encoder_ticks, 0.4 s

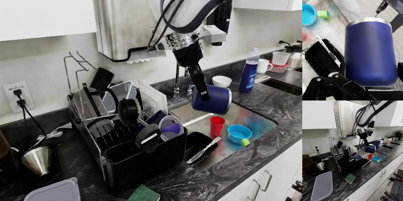R joints 19 9 -10 -111 -14 100 -33, 500 14 409, -30 -32 -90, -71 71 -2, 83. Camera 184 516 690, 66 -58 -48, -67 -75 -1
2267,2154,1929,786,1889,3184,1675,83

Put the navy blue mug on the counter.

2254,2076,1915,504,1717,3353,1549,43
